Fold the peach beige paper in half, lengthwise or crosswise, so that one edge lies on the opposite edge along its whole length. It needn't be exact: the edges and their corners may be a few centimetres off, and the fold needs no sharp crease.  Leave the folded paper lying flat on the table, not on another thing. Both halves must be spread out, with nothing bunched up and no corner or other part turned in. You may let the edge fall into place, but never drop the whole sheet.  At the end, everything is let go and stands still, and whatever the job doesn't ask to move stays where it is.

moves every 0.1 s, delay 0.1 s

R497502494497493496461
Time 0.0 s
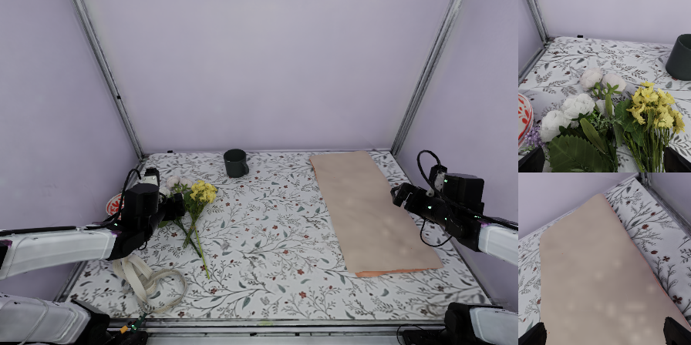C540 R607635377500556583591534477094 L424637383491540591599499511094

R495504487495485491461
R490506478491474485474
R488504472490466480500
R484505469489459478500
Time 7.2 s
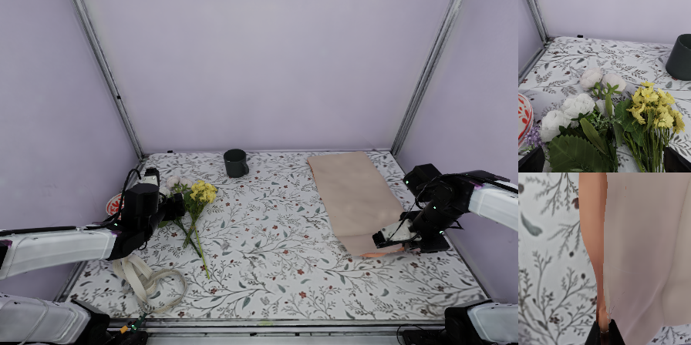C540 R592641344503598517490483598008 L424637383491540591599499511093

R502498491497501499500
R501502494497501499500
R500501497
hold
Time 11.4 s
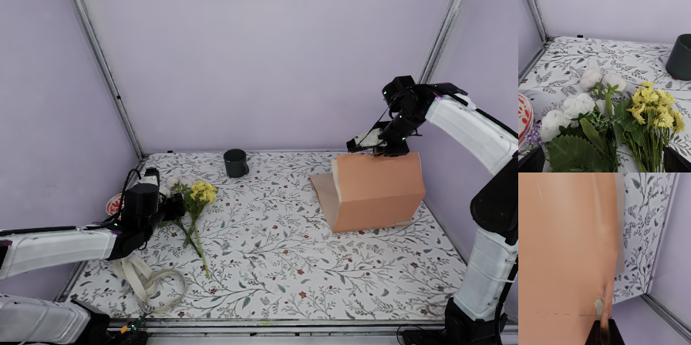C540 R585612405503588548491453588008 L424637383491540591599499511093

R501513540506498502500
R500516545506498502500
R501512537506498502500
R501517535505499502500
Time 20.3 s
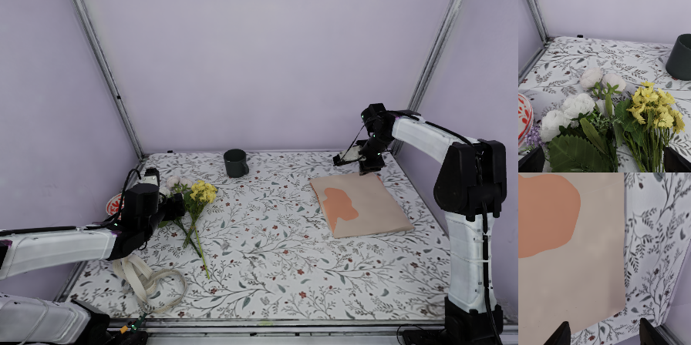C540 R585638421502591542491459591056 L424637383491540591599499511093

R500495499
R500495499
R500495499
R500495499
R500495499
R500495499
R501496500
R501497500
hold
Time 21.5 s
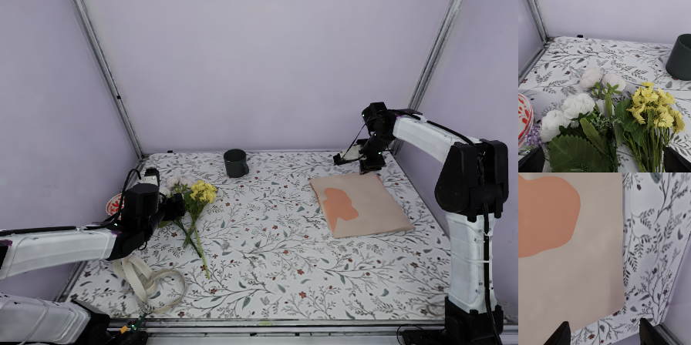C540 R584637421502591542491458590056 L424637383491540591599499511093

done
